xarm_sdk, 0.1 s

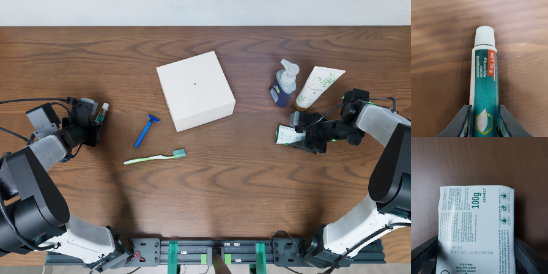R 328 -244 20, 13 60 -79, 97 -22 -1, 51. L 370 372 21, 61 -15 -78, -25 -97 0, 22. Camera 65 33 788, 32 0 -95, 0 -100 0
right.set_servo_cartesian([327.8, -244.4, 20.3, -179.6, -37.8, 76.9])
right.set_gripper_position(463)
left.set_servo_cartesian([370.1, 371.6, 20.6, -179.8, -39.0, -14.6])
left.set_gripper_position(201)

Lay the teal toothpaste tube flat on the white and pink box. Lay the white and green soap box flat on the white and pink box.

right.set_servo_cartesian([335.1, -245.6, 39.2, -182.5, -37.7, 78.6])
right.set_gripper_position(432)
left.set_servo_cartesian([371.2, 371.8, 34.6, -178.9, -39.8, -15.1])
left.set_gripper_position(170)
